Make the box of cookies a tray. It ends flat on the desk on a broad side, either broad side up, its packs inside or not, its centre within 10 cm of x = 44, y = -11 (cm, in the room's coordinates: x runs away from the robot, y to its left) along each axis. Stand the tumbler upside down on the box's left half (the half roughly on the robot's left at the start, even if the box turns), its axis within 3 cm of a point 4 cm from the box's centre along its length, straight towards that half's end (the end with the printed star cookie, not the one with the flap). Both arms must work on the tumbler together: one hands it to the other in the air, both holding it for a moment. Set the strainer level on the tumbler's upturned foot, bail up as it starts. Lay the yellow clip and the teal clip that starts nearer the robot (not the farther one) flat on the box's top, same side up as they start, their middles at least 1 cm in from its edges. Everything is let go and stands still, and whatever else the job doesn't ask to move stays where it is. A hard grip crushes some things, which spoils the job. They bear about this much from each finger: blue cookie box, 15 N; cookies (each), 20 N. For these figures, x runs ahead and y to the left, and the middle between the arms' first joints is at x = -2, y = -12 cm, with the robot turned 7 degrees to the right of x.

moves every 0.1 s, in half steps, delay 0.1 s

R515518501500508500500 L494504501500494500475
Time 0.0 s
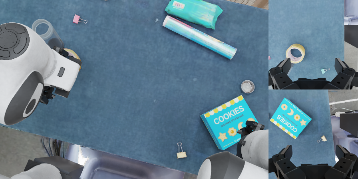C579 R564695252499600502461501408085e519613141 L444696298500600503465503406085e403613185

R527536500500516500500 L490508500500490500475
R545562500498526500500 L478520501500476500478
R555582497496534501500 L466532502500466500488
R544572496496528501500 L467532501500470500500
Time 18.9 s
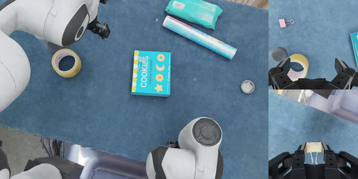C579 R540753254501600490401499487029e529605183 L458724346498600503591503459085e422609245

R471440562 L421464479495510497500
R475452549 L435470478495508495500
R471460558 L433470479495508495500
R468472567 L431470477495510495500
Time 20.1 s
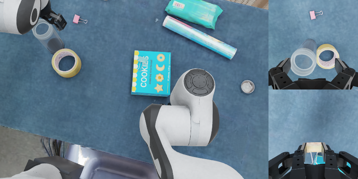C579 R533741284499600493401498487029e532607195 L426717351497600503588504453085e417607240

R474506592494500499490 L456492490494510493500
R479506575494500499490 L468494487494508493500
R477508577494500499490 L482494486494506493500
R478508581494500499490 L498496484494506493500
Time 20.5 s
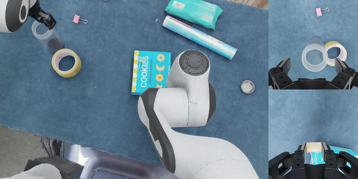C579 R530741295499600492401498487029e534610204 L419716352497600503587504451085e416607240

R476506592494498499490 L507496484494506493500
R481506574494498499490 L508496484494506493500
R481508576494500499490 L508496484494504493500
R484510572494500499490 L507496488497504495500
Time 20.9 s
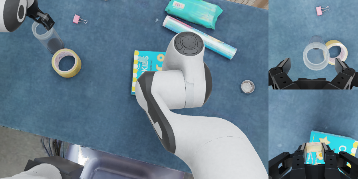C579 R527741306499600492401497486029e536613212 L418716351498600502586503450085e416607240

R486508571 L504494491
R487508567 L503494493
R490506556 L503494493
R493506547 L501496496
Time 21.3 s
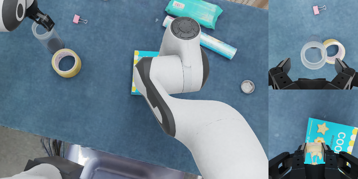C579 R525741315498600492401497487029e537617219 L419716350500600501586500449085e416607240

R495506538 L501498496
R495504532
R496504528 L499502496
R498504525 L499504496
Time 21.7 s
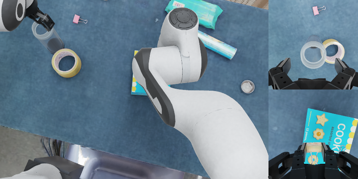C579 R523742321497600491401496487029e538620223 L419715350500600501586501448085e416607239

R497504523 L499504496
R497504523 L499504496
R500504516
R501504512
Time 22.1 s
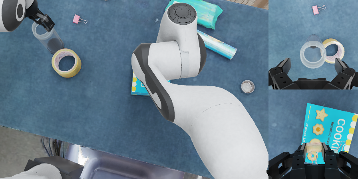C579 R523742324497600491401496487029e538622225 L419716350500600501586500448085e416607239

R502502508
R503502503
hold
hold
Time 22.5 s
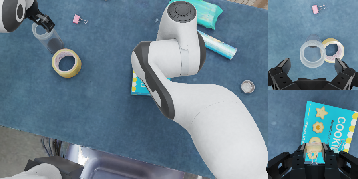C579 R523742324497600491401496487029e538623226 L419716350500600500586500448085e416607239

hold
hold
hold
hold
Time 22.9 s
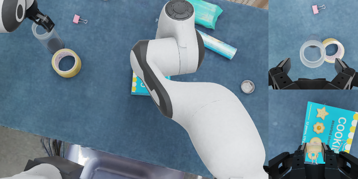C579 R523742325499599490401498486029e537623227 L419716350500600501586500448085e416607239

hold
hold
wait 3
R500518500 L500522500
R500538500 L500544500
